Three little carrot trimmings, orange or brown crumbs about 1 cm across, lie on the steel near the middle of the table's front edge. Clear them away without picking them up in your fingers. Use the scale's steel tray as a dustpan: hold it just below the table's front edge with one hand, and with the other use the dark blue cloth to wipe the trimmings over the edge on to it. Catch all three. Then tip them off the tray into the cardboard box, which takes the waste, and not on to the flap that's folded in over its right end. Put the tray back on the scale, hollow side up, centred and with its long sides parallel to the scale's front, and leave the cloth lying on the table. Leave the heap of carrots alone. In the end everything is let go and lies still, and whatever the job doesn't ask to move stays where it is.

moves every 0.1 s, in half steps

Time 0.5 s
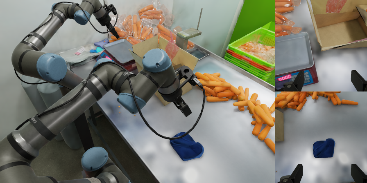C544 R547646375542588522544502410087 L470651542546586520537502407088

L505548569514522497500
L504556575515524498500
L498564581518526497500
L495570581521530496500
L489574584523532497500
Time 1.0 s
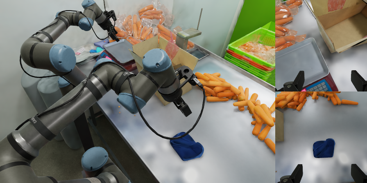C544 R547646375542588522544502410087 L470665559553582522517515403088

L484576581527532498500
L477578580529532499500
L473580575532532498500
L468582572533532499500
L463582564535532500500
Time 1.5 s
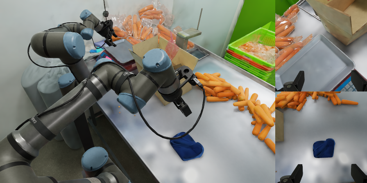C544 R547646375542588522544502410087 L465682576560576527493538408088

L459580557537532501500
L458576550538530502500
L457572540538528502500
L457566532538526502500
L458562526539526505500
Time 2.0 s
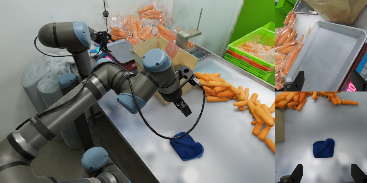C544 R547646375542588522544502410087 L455699586565568534473562427088

L460556520539524505500
L464550513538520507500
L464542509536518506500
L469538505534516506500
L473532502531514507500
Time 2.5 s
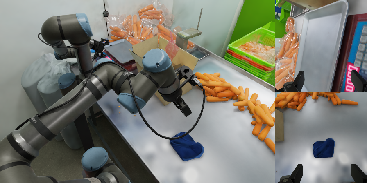C544 R547646375542588522544502410087 L447709589568560542460578452088

L478526498526512507500
L482520499522510506500
L485514498519508504500
L489510498514506504500
L494506499509504501500
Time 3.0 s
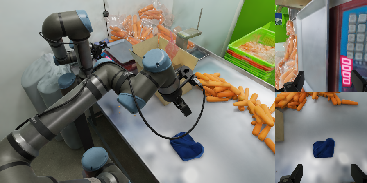C544 R547646375542588522544502410087 L444712588568556547454583468088

L497504501
hold
hold
hold
hold
L509506505500500500460
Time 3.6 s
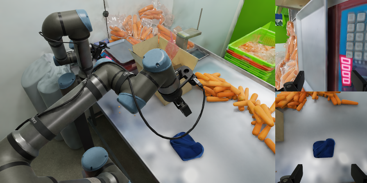C544 R547646375542588522544502410087 L444713588569556547454583469088

L517512510500500500460
L524518515499500502460
L523518516499500502460
L523518516500498500460
L523520516500498500469
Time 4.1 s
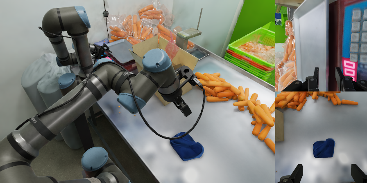C544 R547646375542588522544502410087 L448717592568556547454583468028

L519514511500500500481
L519512511
L518510513
L518510513
L514508511
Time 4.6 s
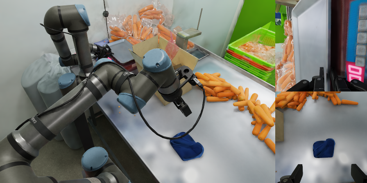C544 R547646375542588522544502410087 L452719594568556547454583468016

L514506508
L510506506
L507504504
hold
hold
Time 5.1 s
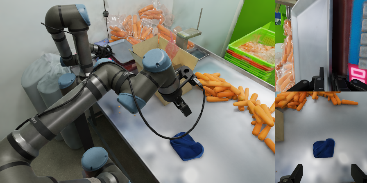C544 R547646375542588522544502410087 L454720595568556547454583468016

L502498501500500500484
L502498501500500500484
L502500501500500500484
L500500500500500500494
L500500500500500500494
L500498500500500500494
hold
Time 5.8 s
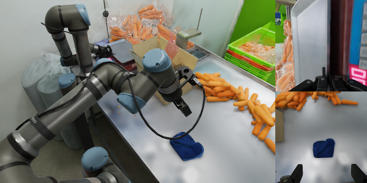C544 R547646375542588522544502410087 L454720595568556547454583468006

hold
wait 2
L500488500502500497494
L500476500506500494494
L500458500508500491494
L500448500505500491494
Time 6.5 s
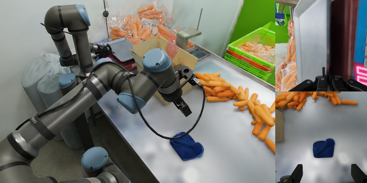C544 R547646375542588522544502410087 L454716595570552548457585471007

L500462500503500495494
L500482500
hold
hold
hold
L497488498
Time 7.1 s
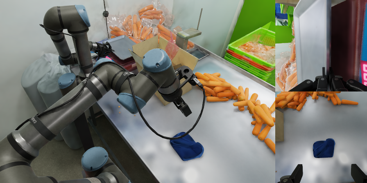C544 R547646375542588522544502410087 L454712595571551549458586471007

L496476495
L492442490500498500494
L488420488
L485388486
L483376485
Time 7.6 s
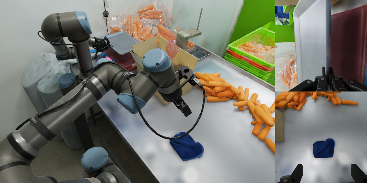C544 R547646375542588522544502410087 L452697593570551549458586470007

L488366481
L489368479
L501380463
L510388452
L527406428
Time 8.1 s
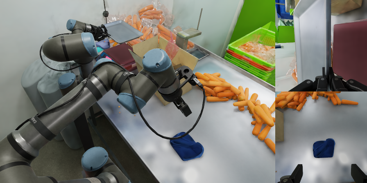C544 R547646375542588522544502410087 L451670585570551549458586470007

L538414418
L547424402
L550422402
L549424399
L549424399
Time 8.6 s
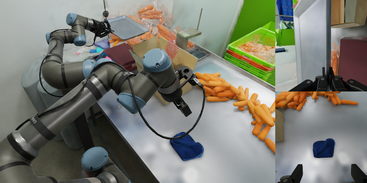C544 R547646375542588522544502410087 L461653564570551549458586471007

L549426399
L549426399
L545426399
L540426396
L530426392
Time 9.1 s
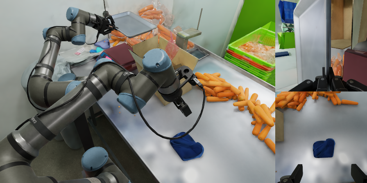C544 R547646375542588522544502410087 L471637541570551549458586471007

L522426390
L511424390
L506424386
L503426387
L504426385
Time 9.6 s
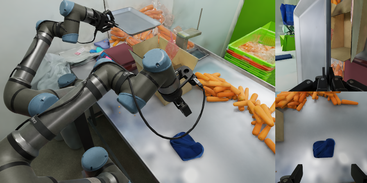C544 R547646375542588522544502410087 L474621516570551550458586471007

L505426388
L505424388
L506432398
L506438410
L502458438
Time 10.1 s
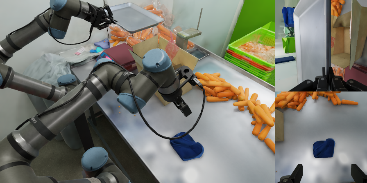C544 R547646375542588522544502410087 L475606494570551549458586471007

L502468454
L500486481
L501490491
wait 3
L501502498
L505510491497498501494
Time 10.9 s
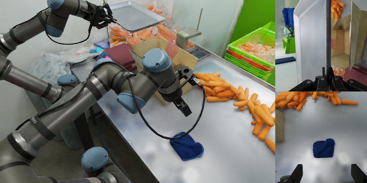C544 R547646375542588522544502410087 L475603490570551550458586471007

L514524481492500502494
L526542469487500506494
L532556459484502507494
L536572445482502510494
L536584433479502511494
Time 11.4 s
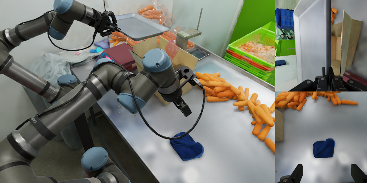C544 R547646375542588522544502410087 L481614481568559543454580462007

L535596419479500515494
L531606406478498517494
L522614394480498518494
L511620385481498519494
L497626377486496519494
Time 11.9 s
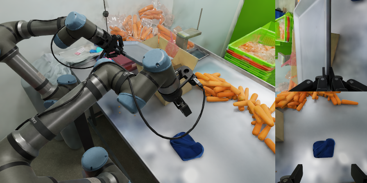C544 R547646375542588522544502410087 L486638459559574533445566449007

L483630373489494522494
L468634371495494520494
L453634373500494519494
L437634376504494516494
L423630381508494514494
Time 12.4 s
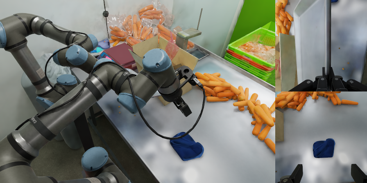C544 R547646375542588522544502410087 L477668430546582534439557445007

L409626388511494509494
L399622401516494505494
L390616415517496499494
L385610428519498495494
L382600440520502491494
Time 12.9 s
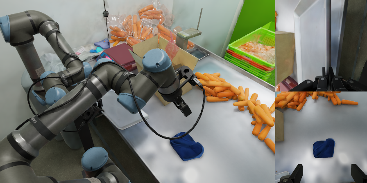C544 R547646375542588522544502410087 L454694410543578545440562450007

L384592453521502489494
L387584467518504485494
L392578477516506482494
L398568487515508479494
L406560492513510478494
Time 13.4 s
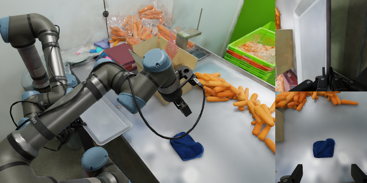C544 R547646375542588522544502410087 L429712403555566552447575461007

L416552500512510479494
L425546504510512480494
L438538507509510482494
L446530507506510483494
L458524507504508486494
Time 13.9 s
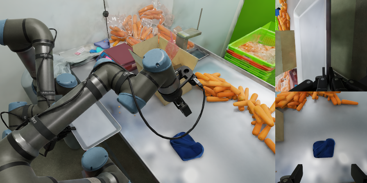C544 R547646375542588522544502410087 L414721403567554551456584469007

L470516507502506489494
L484510504501504494494
L493504503
L496502502
hold
